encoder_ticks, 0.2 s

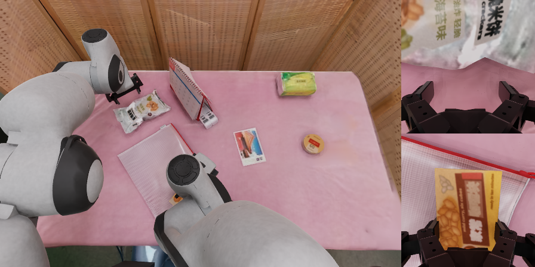R joints 40 13 -3 -149 0 162 30, 346 12 42, 0 -1 -100, -60 -80 1, 65. L joints -3 50 9 -84 -8 133 107, 714 295 29, 0 2 -100, -59 81 2, 85. Camera 242 -29 835, 37 2 -93, 4 -100 -1
2505,2193,2019,348,2045,3891,2385,65,2010,2617,2147,1089,1958,3566,3260,85

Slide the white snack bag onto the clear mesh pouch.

2503,2243,2032,374,2066,3917,2390,24,2018,2631,2139,1104,1951,3567,3269,85
